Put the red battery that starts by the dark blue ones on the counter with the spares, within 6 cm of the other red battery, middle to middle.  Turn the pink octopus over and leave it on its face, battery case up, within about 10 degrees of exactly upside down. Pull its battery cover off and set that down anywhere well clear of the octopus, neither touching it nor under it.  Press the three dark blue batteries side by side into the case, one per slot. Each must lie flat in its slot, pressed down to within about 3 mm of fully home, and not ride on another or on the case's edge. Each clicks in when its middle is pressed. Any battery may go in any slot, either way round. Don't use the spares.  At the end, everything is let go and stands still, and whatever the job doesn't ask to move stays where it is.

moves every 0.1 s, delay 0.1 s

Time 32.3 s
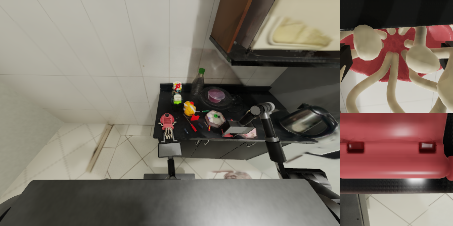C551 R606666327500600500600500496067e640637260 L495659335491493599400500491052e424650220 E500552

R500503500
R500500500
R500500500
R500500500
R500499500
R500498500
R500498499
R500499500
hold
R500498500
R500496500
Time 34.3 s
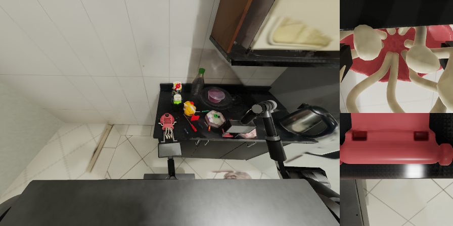C552 R607665329501600499600499497080e639641266 L495664336490493599400500490052e425655221 E500552

R470466517506511499460
R456481522507514499472
R449494526508517499483
R450500522506513500493
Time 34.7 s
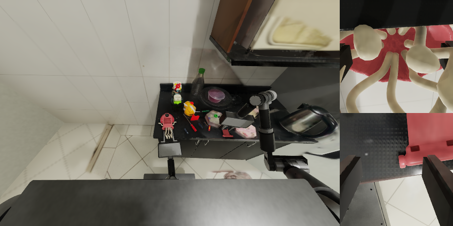C552 R594654336503600508597499477032e629640278 L495664336490493599400500490052e425655221 E500552

R455501519504509500500
R468502515502505500500
R476503510
R489502505
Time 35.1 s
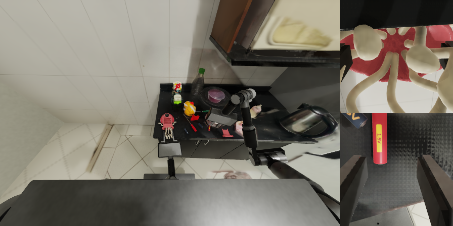C552 R578655343504599512594500466028e615641284 L495664336490493599400500490052e425655221 E500552

R497500501
hold
hold
R498513501493501502500
R498527502486502505500
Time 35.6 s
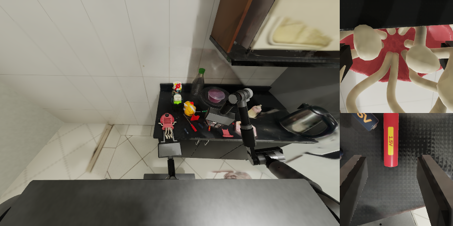C552 R576656344504599510594500466028e613641284 L495664336490493599400500490052e425655221 E500552

R498530501491501504500
R499528500
R501520499
R501512499
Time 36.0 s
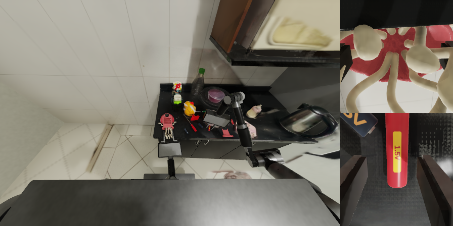C552 R575667344500600501594501465028e612643282 L495664336490493599400500490052e425655221 E500552

R500505499
hold
hold
hold
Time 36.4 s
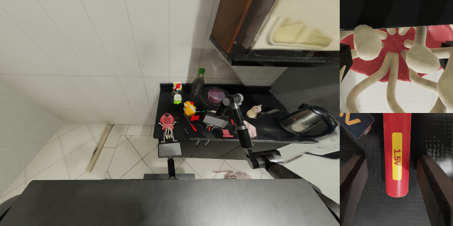C552 R575669344500600500594501465028e612643281 L495664336490493599400500490052e425655221 E500552

R500499500500500500478
R500499500500500500478
R500500500500500500494
R500500500500500500494
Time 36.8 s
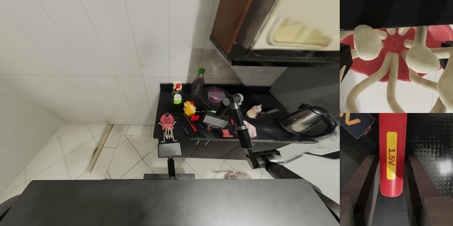C552 R575669344500600500594501465013e612643281 L495664336490493599400500490052e425655221 E500552

R500499500500500500494
R500477500
R500455500
R520456510501497500490
R539466517501493500490
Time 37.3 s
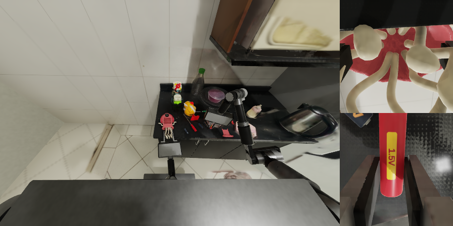C552 R577659344500600500594500466013e613640286 L495664336490493599400500490052e425655221 E500552

R555482521500492500490
R561494523500491500490
R565499522500491499490
R565499521500491499490
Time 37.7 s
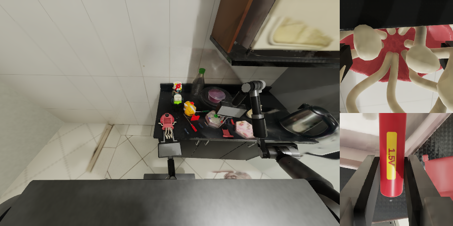C552 R599653353500600500598500480013e627632290 L495664336490493599400500490052e425655221 E500552

R565498521500491500490
R564498522500491500490
R559503520500492499490
R555508518500492499490
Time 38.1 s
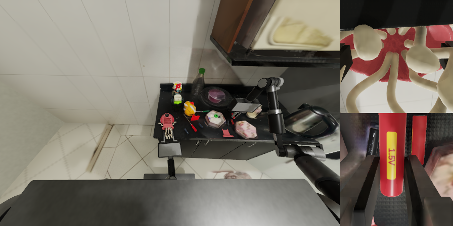C552 R625653363500600500600500494013e642625289 L495664336490493599400500490052e425655221 E500552

R532516510499496500490
R511522502
R501514499
R500504499
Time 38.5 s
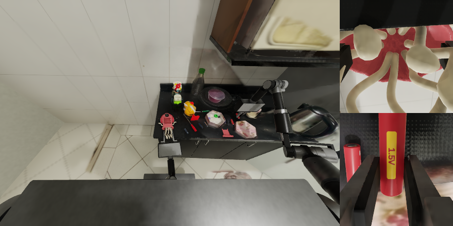C552 R637659366501600500600499499013e647622288 L495664336490493599400500490052e425655221 E500552

hold
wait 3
R500509500501499500490
R500520500
R501521498
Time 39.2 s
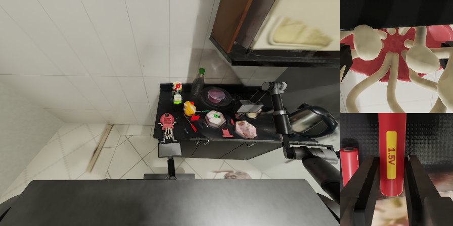C552 R637662367500600501600500500013e647624287 L495664336490493599400500490052e425655221 E500552

R500517498
R500511499
R500507499
R500503500500500500514
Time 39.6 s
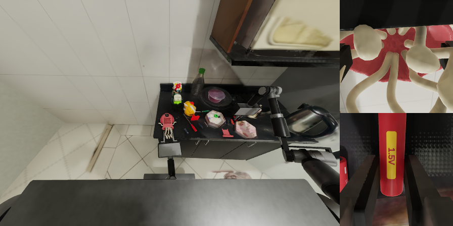C552 R637669366500600501600500500013e647626284 L495664336490493599400500490052e425655221 E500552

R500500500500500500514
R500499500500500500505
hold
hold
